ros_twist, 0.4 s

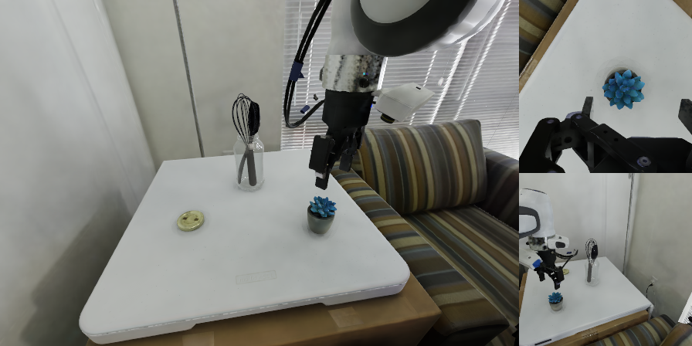R 566 61 146, -1 1 -100, -6 100 1, 88. Camera 390 405 373, 66 -56 -50, -66 -75 -3

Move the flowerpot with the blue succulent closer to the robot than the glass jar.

twist: {linear: {x: 0.001, y: 0.001, z: 0.000}, angular: {x: 0.00, y: 0.01, z: 0.00}}
gripper: {position: 0.088}
